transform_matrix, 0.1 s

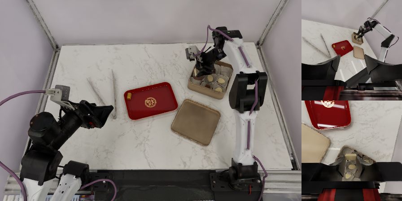R 480 -186 103, 3 64 -77, 99 10 12, 35. L 183 194 312, 85 -51 -13, -38 -78 50, 87. Camera -169 7 955, 50 3 -86, 0 -100 -3
right matrix: -0.151 0.988 0.029 0.480 0.761 0.097 0.642 -0.186 0.631 0.119 -0.767 0.103; gripper: 0.035
left matrix: 0.356 -0.384 0.852 0.183 0.377 -0.775 -0.507 0.194 0.855 0.502 -0.131 0.312; gripper: 0.087

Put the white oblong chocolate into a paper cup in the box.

right matrix: -0.140 0.990 0.020 0.478 0.762 0.095 0.640 -0.186 0.632 0.105 -0.768 0.099; gripper: 0.020
left matrix: 0.356 -0.385 0.852 0.183 0.377 -0.775 -0.507 0.194 0.855 0.502 -0.131 0.312
